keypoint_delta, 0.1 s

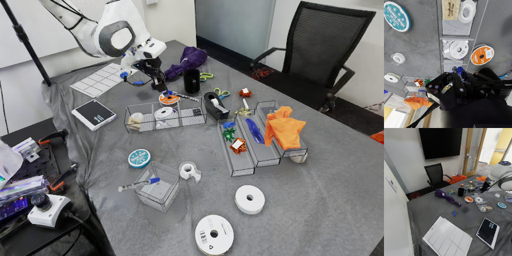R -130 474 732, 29 96 3, -13 0 99, 17. Camera 611, -4 67 74, 100 6 0

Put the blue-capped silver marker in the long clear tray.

R500503500498500516502500483
